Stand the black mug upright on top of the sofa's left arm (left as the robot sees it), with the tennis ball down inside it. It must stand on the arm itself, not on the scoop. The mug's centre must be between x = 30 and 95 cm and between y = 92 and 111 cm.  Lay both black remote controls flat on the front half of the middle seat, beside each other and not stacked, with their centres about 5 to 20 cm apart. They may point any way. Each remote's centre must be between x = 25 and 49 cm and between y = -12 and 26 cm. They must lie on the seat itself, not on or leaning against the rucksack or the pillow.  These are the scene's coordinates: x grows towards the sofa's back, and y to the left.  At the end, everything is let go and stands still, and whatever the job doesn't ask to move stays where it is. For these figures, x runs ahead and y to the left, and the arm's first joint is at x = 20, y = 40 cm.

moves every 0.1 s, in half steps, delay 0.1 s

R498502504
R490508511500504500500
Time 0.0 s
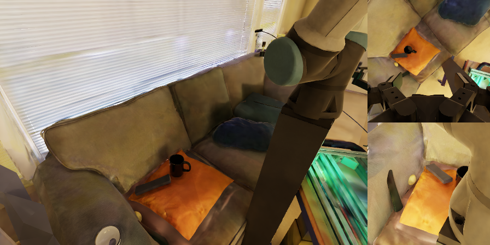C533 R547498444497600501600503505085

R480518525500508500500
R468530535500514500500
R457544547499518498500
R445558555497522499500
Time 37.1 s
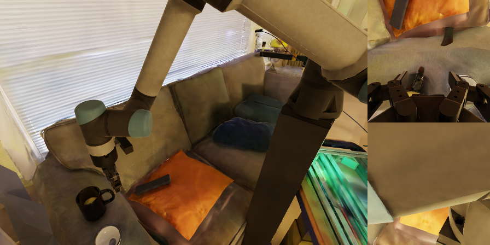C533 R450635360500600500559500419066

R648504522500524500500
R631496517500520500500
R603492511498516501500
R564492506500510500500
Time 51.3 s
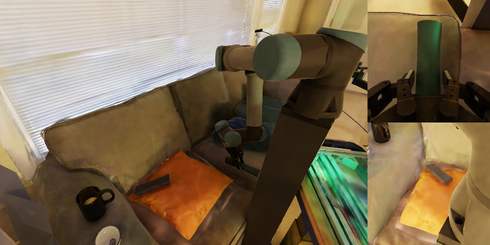C533 R591711456547586479444511418046

hold
hold
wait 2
R500512500
R500522500
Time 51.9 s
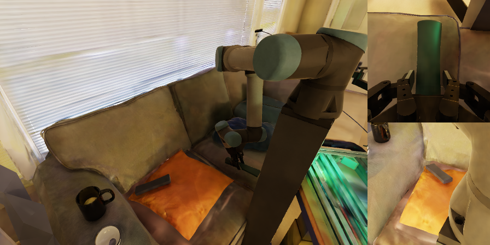C533 R591711456547586479444511418046

R500530500
R500532500
R500532500
R500532500
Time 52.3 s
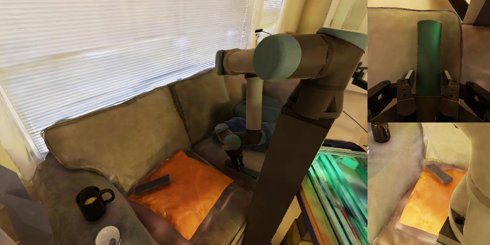C533 R591716456547586479444511418046

R500526500
R500522500
R500514500
R500510500
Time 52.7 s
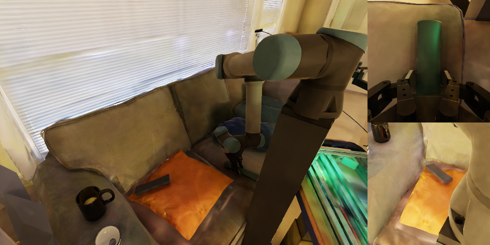C533 R591721456547586479444511418046

R500506500
R500504500
hold
hold
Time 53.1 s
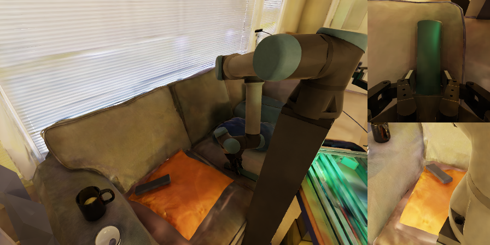C533 R591722456547586479444511418046

R500502500500500500514
R500502500500500500512
R500500500500500500512
R500500500500500500507
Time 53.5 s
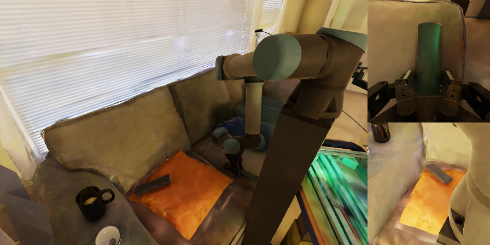C533 R591722456547586479444511418055

hold
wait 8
R497488502
R493476504
R492468505
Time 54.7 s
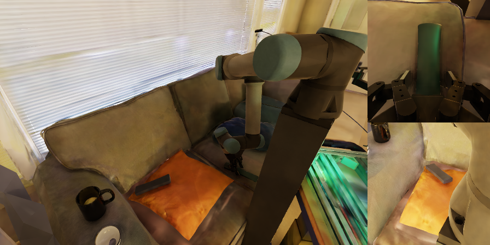C533 R591721456547586479444511418058

R490468507
R492478505
R492478505500498500511
R492476505500498500511
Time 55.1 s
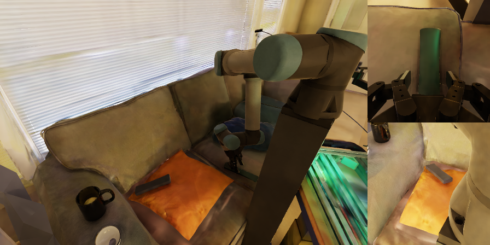C533 R590716456548585479444511418059

R490466507500500500510
R488466508
R492478505
R493490504
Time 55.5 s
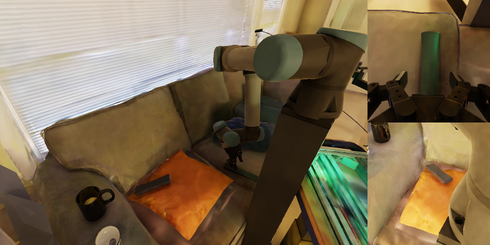C533 R589711457548585479444511418069

R497498502
R497498502
R497500502
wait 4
R481492508501496504500
R430474524503488512500
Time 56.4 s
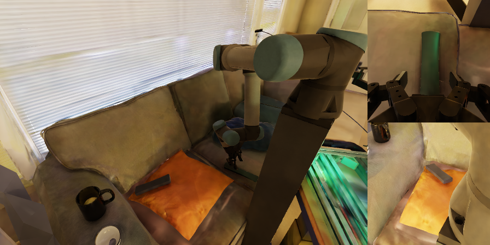C533 R588710457547586479444511417069

R357448541505476523500
R288422541506466532500
R244400517505460540500
R228386479501458542500
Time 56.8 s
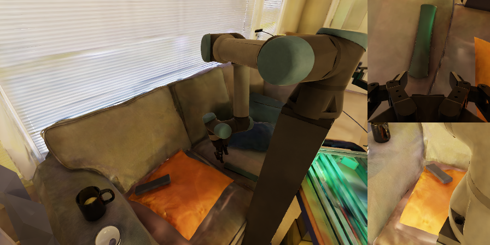C533 R560700463536592488457506410069

R245384447497460540500
R292398431496466531500
R367430443496478519500
R443468471498490508500
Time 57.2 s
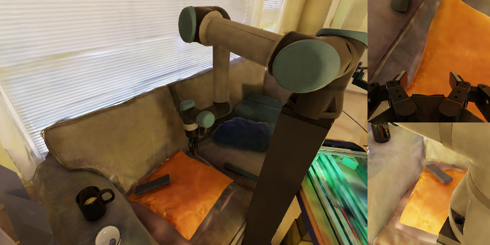C533 R514679453515599494481496402069

R487494492
hold
hold
hold
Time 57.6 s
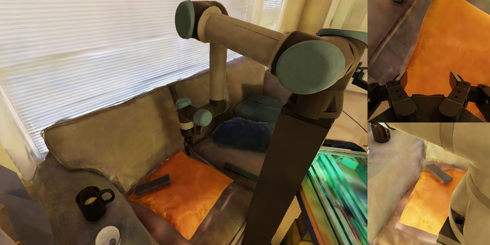C533 R513678452514599493482496402069

hold
R470508484499496506500
R395522442495482515500
R309536379490466528500
R263540321485454536500
R347526368488470525500
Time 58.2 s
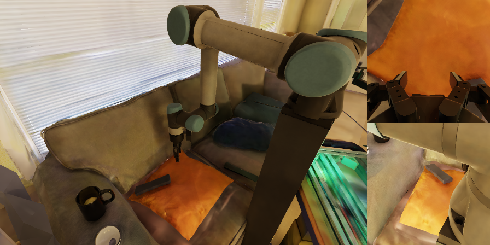C533 R484683434500599490500490401069

R378520369487472520500
R420512399490480514500
R436510417493484512500
R487504477
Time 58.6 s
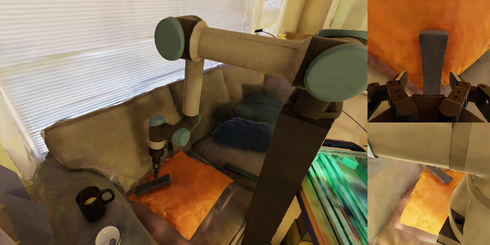C533 R466685416492598483515485402069

R502504499
R502504499
R504504499
R504504499
R503504501
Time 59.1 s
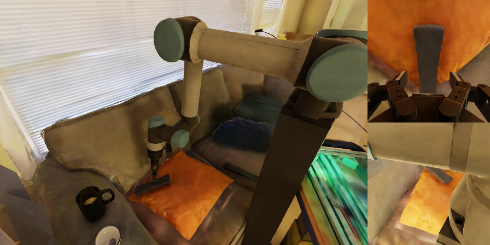C533 R466685414491598483516484403069

hold
hold
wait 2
R500508500
R502514499502500499500
